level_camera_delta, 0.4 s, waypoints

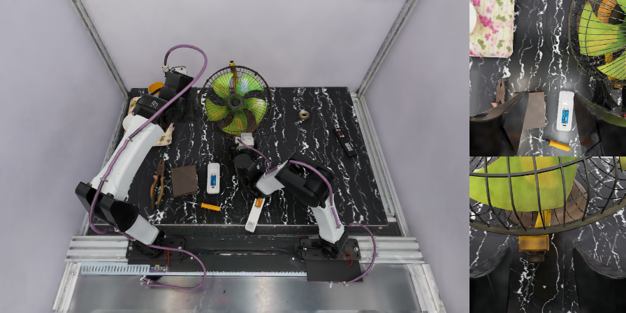R 9 869 569, -6 9 99, 100 0 6, 69. L -172 651 545, -4 67 74, 100 -3 9, 56. Camera 951, -2 86 51, 100 2 0

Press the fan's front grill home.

R501496448499500498501 L502493494501505499499
